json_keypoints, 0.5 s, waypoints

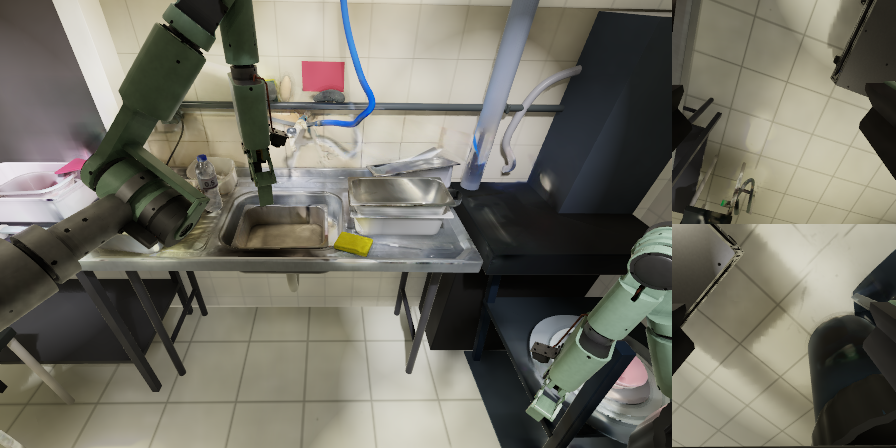R 385 -391 197, 0 4 -100, 71 -70 -3, 75. L 603 129 498, 0 -1 -100, -93 -36 0, 75. Base. Camera 99 0 801, 80 -1 -60, 0 -100 2
{"right": {"points": [384.6, -396.2, 317.3, 350.8, -357.5, 198.9, 418.4, -424.7, 196.0]}, "left": {"points": [602.2, 129.9, 618.5, 558.2, 112.2, 498.4, 647.4, 146.3, 498.6]}, "base": [0.0, 0.0, 0.000]}

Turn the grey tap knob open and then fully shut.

{"right": {"points": [384.5, -396.0, 317.4, 350.6, -357.2, 198.9, 418.3, -424.4, 196.0]}, "left": {"points": [602.1, 129.9, 618.7, 558.2, 112.2, 498.5, 647.3, 146.2, 498.8]}, "base": [24.1, 6.3, -0.002]}
